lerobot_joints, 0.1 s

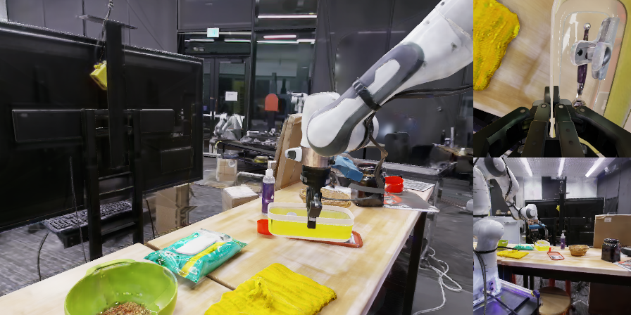R joints -4 -8 5 -144 -2 138 -46, 466 0 108, 6 -5 -100, 73 -68 8, 3. Camera -21 611 420, 80 -58 -18, -58 -81 3
{"j1.pos": -3.8, "j2.pos": -8.0, "j3.pos": 5.1, "j4.pos": -143.8, "j5.pos": -1.5, "j6.pos": 137.6, "j7.pos": -46.3, "grip.pos": 4}

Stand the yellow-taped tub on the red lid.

{"j1.pos": -4.6, "j2.pos": -6.6, "j3.pos": 3.4, "j4.pos": -142.3, "j5.pos": -1.9, "j6.pos": 137.5, "j7.pos": -47.4, "grip.pos": 0}
